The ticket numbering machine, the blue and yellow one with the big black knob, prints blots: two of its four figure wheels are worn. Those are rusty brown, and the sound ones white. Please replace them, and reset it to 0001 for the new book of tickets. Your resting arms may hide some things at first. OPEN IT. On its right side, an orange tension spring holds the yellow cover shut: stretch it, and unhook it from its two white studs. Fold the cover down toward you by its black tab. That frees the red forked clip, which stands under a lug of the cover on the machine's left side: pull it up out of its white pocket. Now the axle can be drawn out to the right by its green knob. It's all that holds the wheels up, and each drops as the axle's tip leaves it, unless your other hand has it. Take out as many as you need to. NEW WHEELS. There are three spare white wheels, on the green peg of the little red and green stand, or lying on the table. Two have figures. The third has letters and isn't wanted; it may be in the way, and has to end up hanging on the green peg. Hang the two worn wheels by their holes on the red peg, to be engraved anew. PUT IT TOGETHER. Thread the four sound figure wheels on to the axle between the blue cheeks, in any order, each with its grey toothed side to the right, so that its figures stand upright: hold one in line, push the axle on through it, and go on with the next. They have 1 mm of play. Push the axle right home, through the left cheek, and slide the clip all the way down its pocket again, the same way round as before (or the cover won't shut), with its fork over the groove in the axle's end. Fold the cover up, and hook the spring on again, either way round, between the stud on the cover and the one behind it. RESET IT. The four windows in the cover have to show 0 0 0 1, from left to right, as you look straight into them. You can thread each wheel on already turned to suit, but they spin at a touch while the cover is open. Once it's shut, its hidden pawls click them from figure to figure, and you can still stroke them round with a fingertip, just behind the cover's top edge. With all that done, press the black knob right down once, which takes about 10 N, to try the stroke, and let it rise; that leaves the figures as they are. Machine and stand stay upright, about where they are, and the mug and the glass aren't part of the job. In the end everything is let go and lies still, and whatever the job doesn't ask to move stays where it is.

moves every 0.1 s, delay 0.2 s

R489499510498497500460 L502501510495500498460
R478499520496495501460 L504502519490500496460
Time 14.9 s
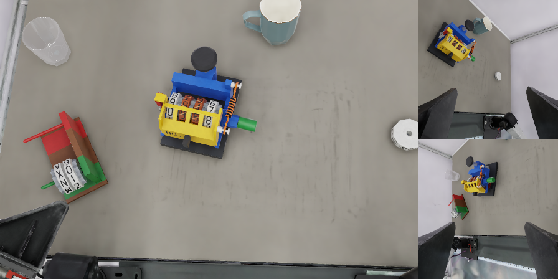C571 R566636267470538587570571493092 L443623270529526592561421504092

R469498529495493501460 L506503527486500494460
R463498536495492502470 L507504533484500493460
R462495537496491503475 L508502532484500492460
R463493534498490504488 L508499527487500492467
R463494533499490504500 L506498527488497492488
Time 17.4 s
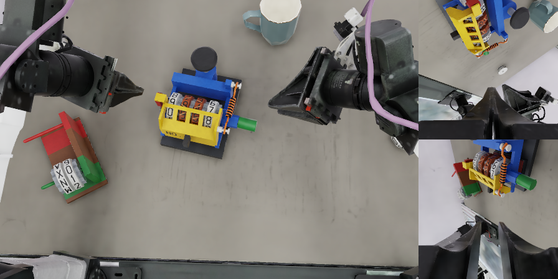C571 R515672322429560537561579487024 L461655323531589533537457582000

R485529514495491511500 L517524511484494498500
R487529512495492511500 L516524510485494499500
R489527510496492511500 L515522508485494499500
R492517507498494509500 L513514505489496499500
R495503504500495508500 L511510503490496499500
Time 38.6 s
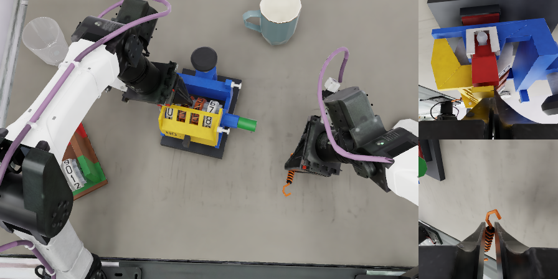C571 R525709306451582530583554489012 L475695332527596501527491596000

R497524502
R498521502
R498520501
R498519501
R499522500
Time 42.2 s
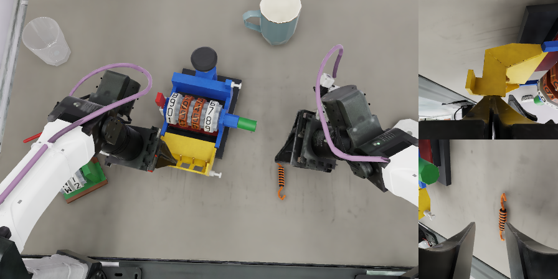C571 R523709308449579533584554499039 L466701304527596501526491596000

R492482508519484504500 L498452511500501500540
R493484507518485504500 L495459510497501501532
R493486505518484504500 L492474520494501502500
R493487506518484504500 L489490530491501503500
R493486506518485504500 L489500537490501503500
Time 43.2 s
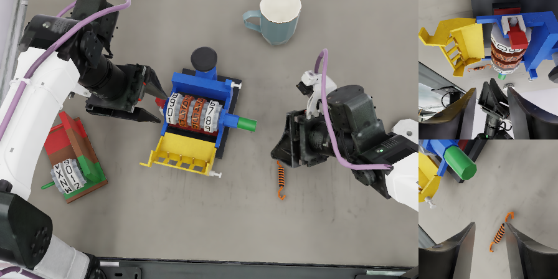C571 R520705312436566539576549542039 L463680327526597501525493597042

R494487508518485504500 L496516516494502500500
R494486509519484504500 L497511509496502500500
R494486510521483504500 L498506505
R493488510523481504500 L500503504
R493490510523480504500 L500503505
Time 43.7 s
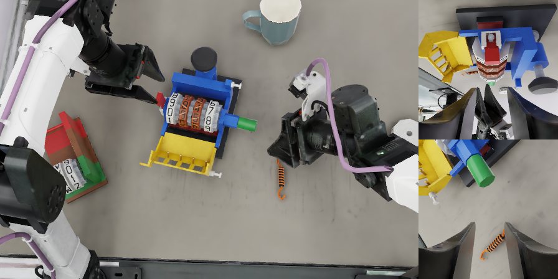C571 R517702315427556539565540564039 L461683334525597496526497596042

R492491510523479504500 L500503505
R492490510524478504500 L500503505
R494490507519483504500 L500504504
R494489506519484504500 L500505502
R494488506519484504500 L500503501
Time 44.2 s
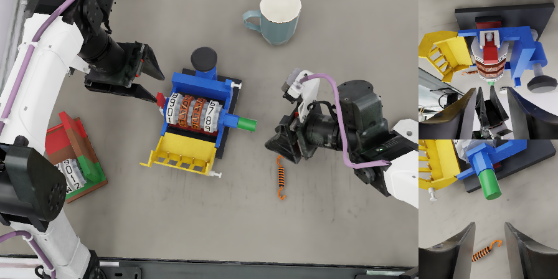C571 R515701318418546535549525584039 L461683335525597496527497596042

R495490506517486503500
R495491507517485503500
R495489508519484504500
R495488508517485504500
R496487507513489504500
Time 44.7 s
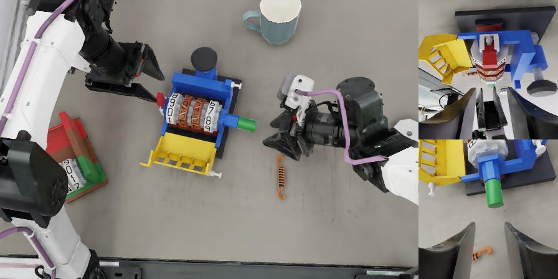C571 R514700319413539529535510593039 L461684335525597495527498596042

R496485506510493504500
R497484507507495504500
R497485507506497503500
R498487506505497503500
R498489506504498502500
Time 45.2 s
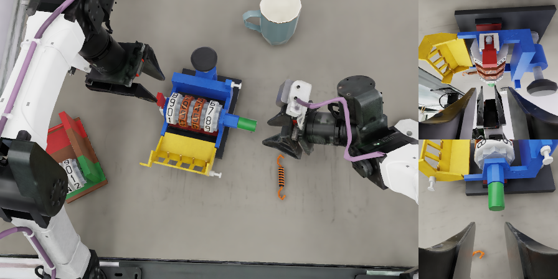C571 R513700319410536525528503596039 L461684335525597495527498596042

R499492504502499502500
R499495502
hold
hold
hold
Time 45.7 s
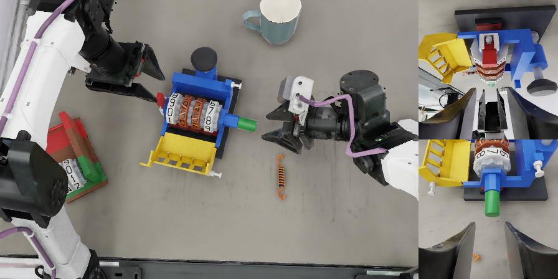C571 R512697321409533524526500597039 L461684335525597495527498596042

R493506504 L500510500
R486510506500501499500 L500518499499499499500
R483512507 L499524499
R482511506 L499525499
R484506505501502500500 L500520502
R487504507 L501517503
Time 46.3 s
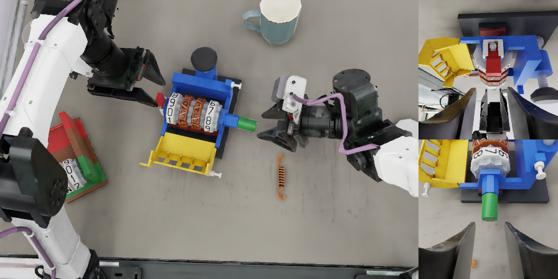C571 R509700323409534523524500597039 L461689334525596492527501596042

R489503506 L501514502
R490503505 L500513501
R489503504 L500513500
R489503503 L500513500
R489504503 L500513499
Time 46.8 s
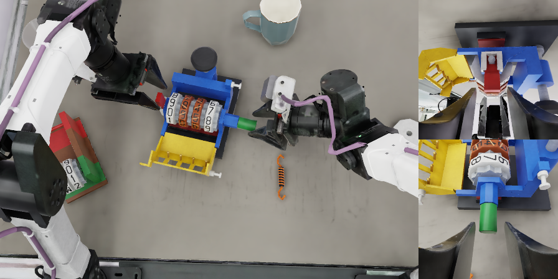C571 R505701324409533524524498597039 L461693334525596493527500596042

R493503502499503499500 L500510499
R495502502499503499500 L500508499
R497502501498503499500 L500505499
R497502501 L500505498
R497502500 L500505498
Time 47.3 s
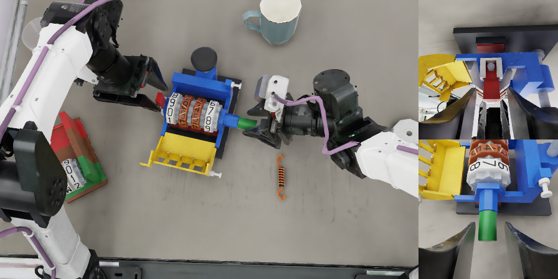C571 R503701325409533524525497597039 L461695335526596494527499596042

R498503499 L500505497
R498503499 L500503498
R499503500
R500503500
L500498500
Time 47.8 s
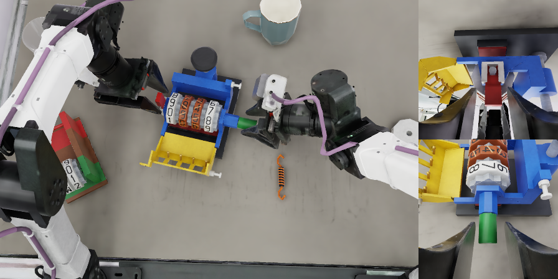C571 R503701325409534525526498596039 L461697334526596493527500596042

L500498499
L500498499
L500497500
L500497500
L500497500
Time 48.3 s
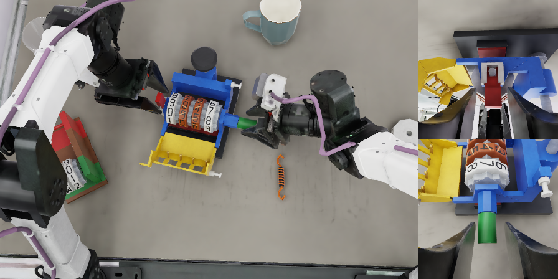C571 R503702325410534526527499596039 L461697334526596493527500596042

L500497500
L500498500
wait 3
R500499499501499500495 L500500500499500499495
R500499499501499500495 L500500500499500499495
R500500499501499500493 L500500501500500499493
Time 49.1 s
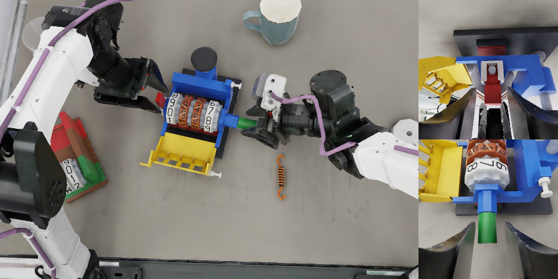C571 R503702325410534526527499596038 L461696334526596494527499596041

R500500499500499500493 L500500501500500500493
R500500499500499500493 L500500501500501500493
R500500499500499500493 L500500501500501500493
R500500499500499500493 L500500501500501500493
R500500500500500500493 L500500501500500500493
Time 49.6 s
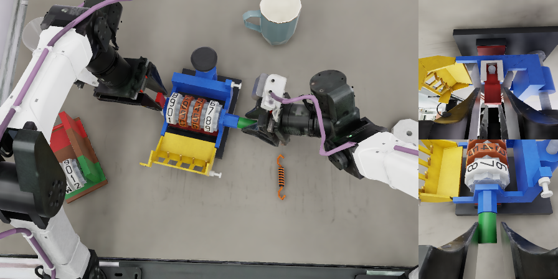C571 R503702325410534526527499596026 L461696334526596494526499596029

R501500501501500500493 L500500501500500500493
R501500502501501500493 L500500501500500500493
R501500502501501500495 L500500501500500500493
R501500502501501500495 L500500501500500500493
R501500502501501500506 L500501501500500500495
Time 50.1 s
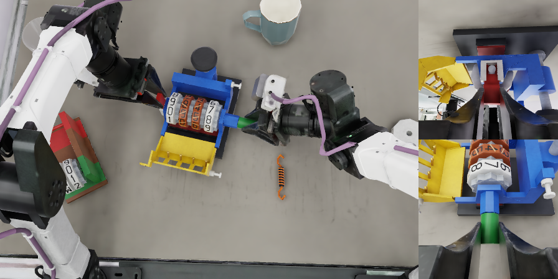C571 R502702325409534525526500597022 L461696334527596494527499596020

L500501500500500500495
L500496500500500500506
L500491500
L500486500
L500483500
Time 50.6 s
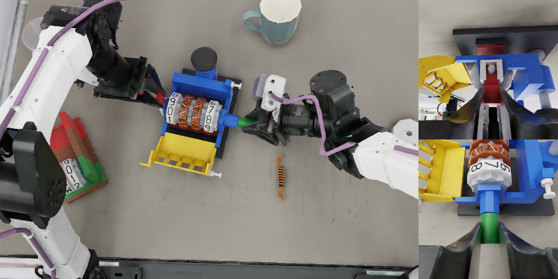C571 R502702325409534525526500597022 L461695334527596494527499596020

L500488500
L500494499
hold
hold
R505500499
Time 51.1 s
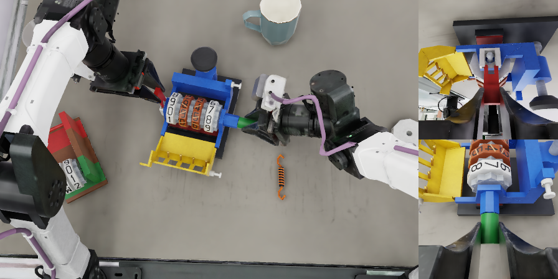C571 R502702325409534525526499597022 L461691335527596494527498596020

R509500498
R513500496
R517501495
R520501495
R520501495497500499500
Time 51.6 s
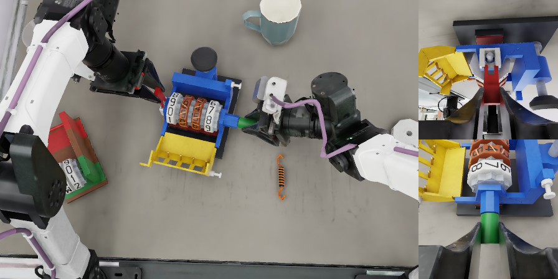C571 R503702325409532525526497597022 L461691335527596494527498596020

R519501495497500498500
R518501495496501498500
R519501494497501498500
R520501494496501498500
R517501495496501498500
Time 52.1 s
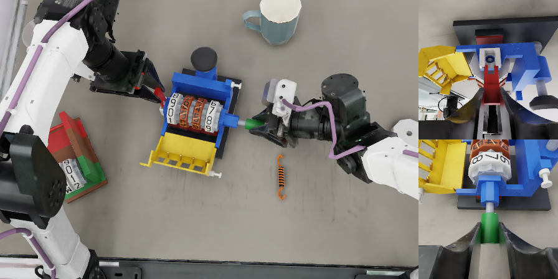C571 R507701324409532525525496597022 L461691335527596494527498596020

R513502496496501498500
R513502496496501499500
R513502496495501499500
R513502496495501499500
R513502496495501499500
R513502496495501499500
R513502496495501499500
R513502496495501499500
R513502496495501499500
R513502496495501499500
R513502496495501499500
R513502496495501499500
R513502496495501499500
R513502496495501499500
R513502496495501499500
R513502496495501499514 L500505500
R513502496495501499514 L500510500
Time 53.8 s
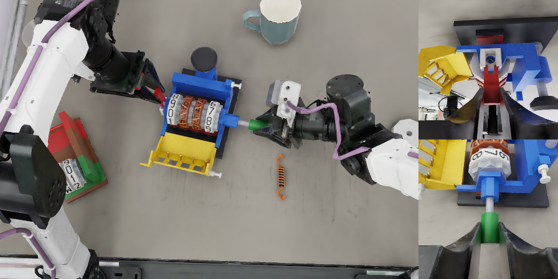C571 R508701323409532525525495597022 L461691335527596494527499596020

R512502495495501499511 L500515501
R504501492496499499500 L500516501
R500501493497499499500 L500511501
R498502494497498499500 L500506501
R498503495 L500503501
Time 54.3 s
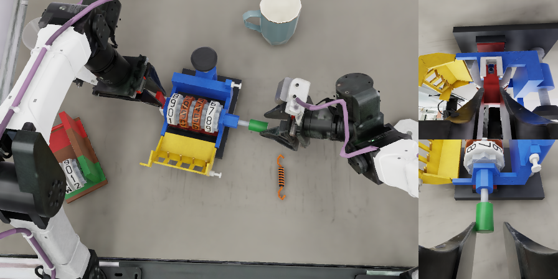C571 R512701324409533527527497596035 L461696334527596494527499596020

R497501496 L500503500
R497499498 L500503500499500501531
R497498499 L500503499499500501531
R498498501 L500502500500500501524
R498498501
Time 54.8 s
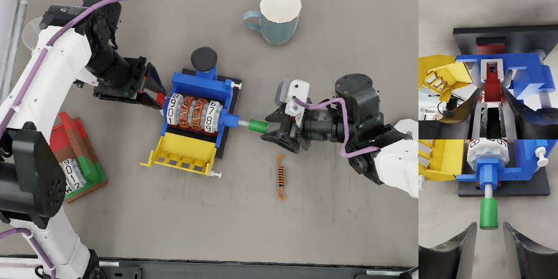C571 R512702322410535525527500596035 L461696334527596493527499596049

R498498502
R499498502 L499500502
R499498502 L499500502
R499498502 L500485502
R499498502 L500472502
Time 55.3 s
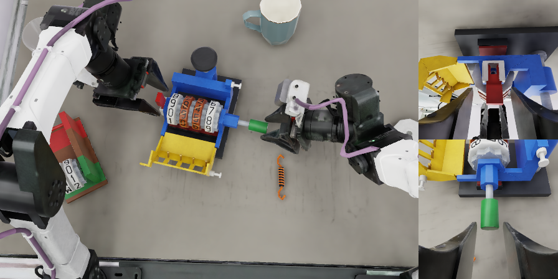C571 R512702322409534525526500596035 L461696334527596493527500596050

R499498502 L500466503
R499498502 L502466497504500499528
R499498502 L504473489505500498528
R499499502 L504478487505500498520
L507479485511500497500
L509483487515500496500
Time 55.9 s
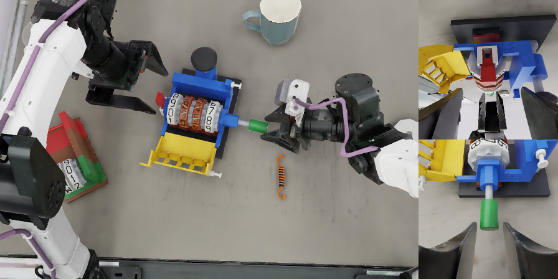C571 R512702323409534525526499596035 L460689334527596497526496596078

L511489487515500496500
L512488494516500495500
L512489500517500495500
L512491501516501495500
L512491500515501495500
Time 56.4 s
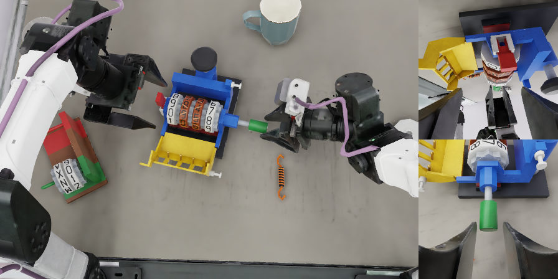C571 R512701323409534525526499596035 L461687328529595508525484596078

L512489501515501495500
L510489503512501496500
L509488504509501496500
L508489506507501497500
L507491504505501497500
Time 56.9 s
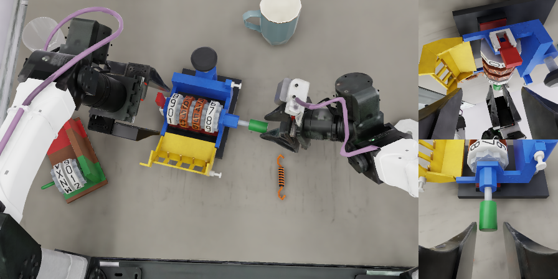C571 R512702323409534525526499596035 L463687326531593518524473593078

L507491502504501498500
L506492501504501498500
L506492500503501498500
L504493500503501498500
L502496500
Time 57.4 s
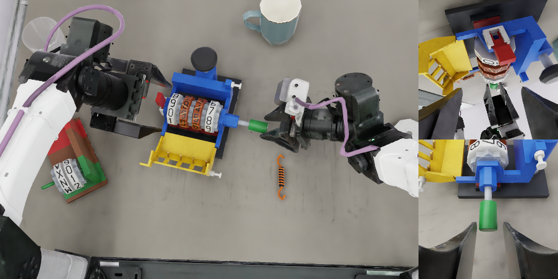C571 R512702323409534525526499596035 L464686327532592521524470592078

hold
hold
hold
hold
L502512504
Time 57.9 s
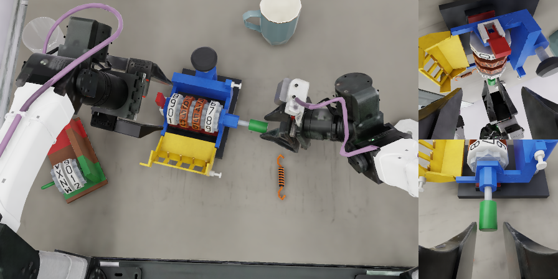C571 R512702323409534525526499596035 L465684327534591522524468592078

L504523508500501501500
L505534512
L505538515
L504534515
L503528515
L502522514
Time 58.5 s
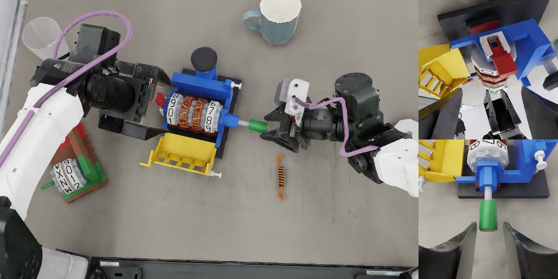C571 R512702323409534525526499596035 L466694329534592521525470592078

L501521512
L501521509
L500518507
L500516507
L500515506
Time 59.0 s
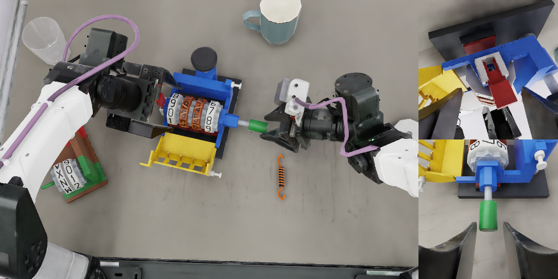C571 R512702323409534525526499596035 L467699332535591523525468591078

L500517505
L500518504
L499516504
L499513503
L499510502
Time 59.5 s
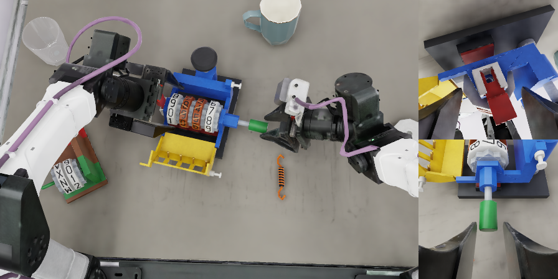C571 R512702323409534525526499596035 L468702333535591523525467591078

L499509501
L499509501498500502500
L498509501498500502500
L498508501
L498505501
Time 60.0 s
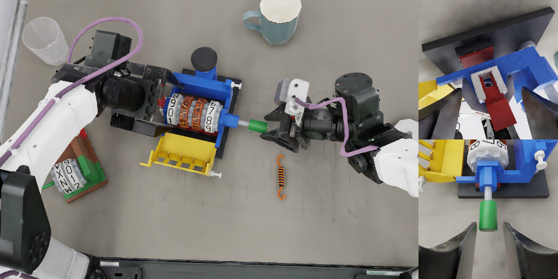C571 R512702323409534525526499596035 L468704334535591523526467591078

L499501501
hold
hold
hold
hold
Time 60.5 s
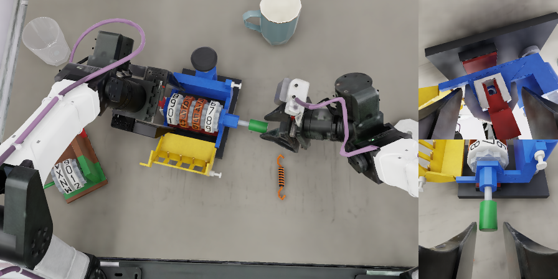C571 R512702323409534525526499596035 L468705334534592522526469591078

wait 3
R491500501
R482499502500499501500
R483499502
R490499504
R499498505500503500500
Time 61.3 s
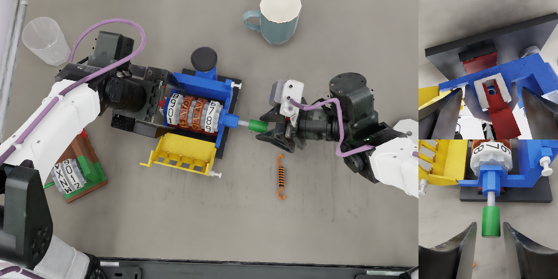C571 R507702322408533522523498597035 L468705334534592522526469591078

R501498505499504500500
R502499505499504500495 L500499501500500500491
R502499504499503500495 L500499501500500500491
R502499503499503500493 L500499501500500500482
R501499502499502500493 L500499501500500500482
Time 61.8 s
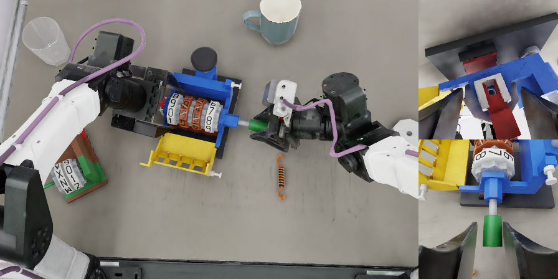C571 R507702323409533523524498597031 L468705334534592522526469591070

R501499501500501500493 L500500501500500500482
R500499501500500501493 L500499501500500500482
R500499500500500501493 L500499501500500500491
R500498499500500501493 L500499501500500500491
R499499499501499501495 L500499501500500500491
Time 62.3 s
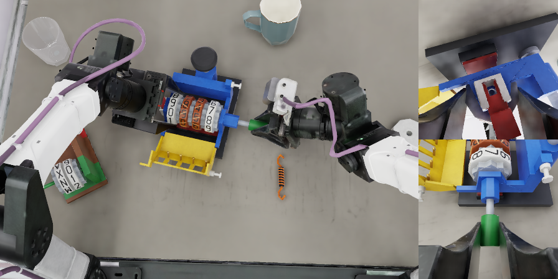C571 R507702323409534525526499597022 L467705334533592522526469591062

R499499499501499500495
R499499499501499500506 L500499500
L500498500
L500497500
L500498500
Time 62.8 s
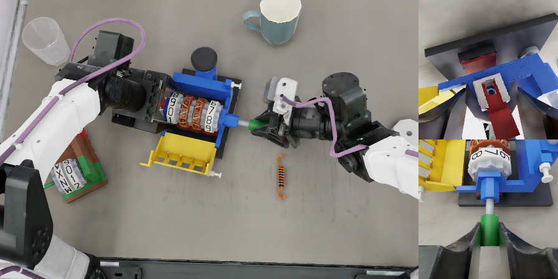C571 R507702323409534525526499597022 L467705334533592522526469591062

R505499499
R510499498
R513499496
R517499494
R517500494
R520500493 L500498501
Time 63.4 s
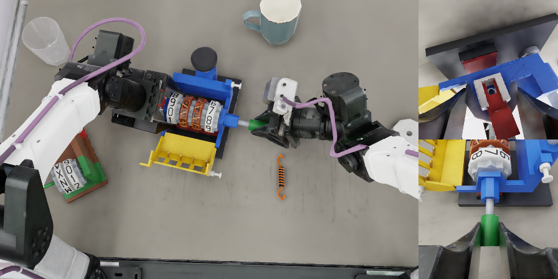C571 R507702323409534524525498597022 L467705334533592521526469592062

R519500493 L500498501
R518500493 L500498501
R520500493 L500498501
R521500492 L500498501
R523500492 L500498501
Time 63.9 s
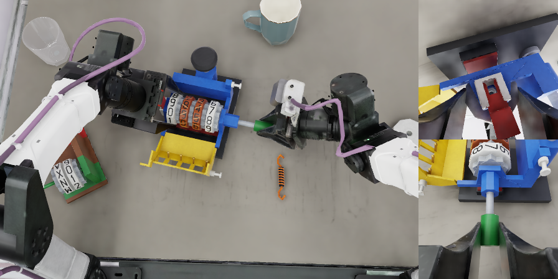C571 R510702323409533524525498597022 L467705333533592521526470592062

R520500492 L500498501
R515501493 L500499501
R512501494 L500498501
R511501494
R511501494
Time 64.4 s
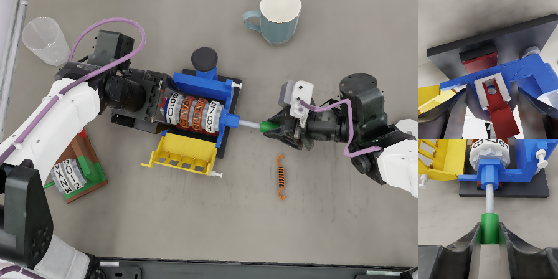C571 R513701322409533524525498597022 L467705333533592521526470592062

R511501494
R511502494
R511502494
R511502494
R511502494
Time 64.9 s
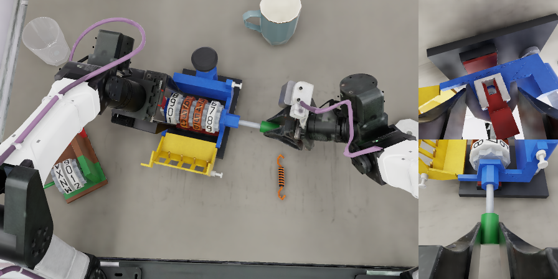C571 R513701322409533524524497597022 L467705333533592521526470592062

R511502494497501500500
R510502494497501500500
R511502494497501500500
R510502494497501500500
R510501494497501500500
R510502495497501500500
R510502495497501500500
R509501495497501500500
R509501495497501500500
R509501495
R508501495
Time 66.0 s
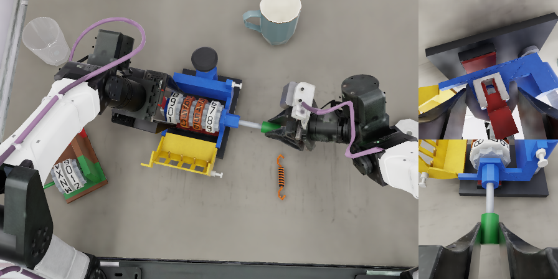C571 R514701322409532524525497597022 L467704334533592522526469591062

R508502495
R508501495
R507501496
R507501496
R507501496
R507502496
R507502496
R507502496
R507502496
R507501496
R507501496
R507502496497500500514
R507502496497500500514
R505502496498500499511
R498507492497499499500
R496509493497498498500
